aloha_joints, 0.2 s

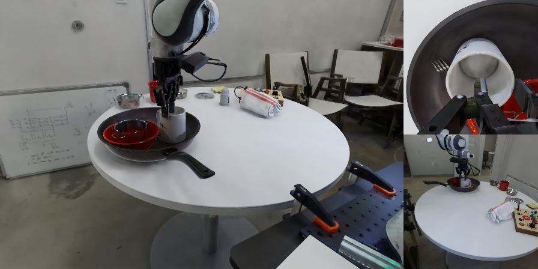R joints -2 36 20 -106 -19 141 -12, 625 186 106, 3 0 -100, -65 76 -2, 38. Camera -36 470 399, 76 -46 -46, -51 -86 2
[-0.035, 0.631, 0.343, -1.842, -0.337, 2.456, -0.205, 0.43]

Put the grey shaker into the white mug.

[-0.124, 0.529, 0.378, -1.883, -0.267, 2.426, -0.265, 0.70]
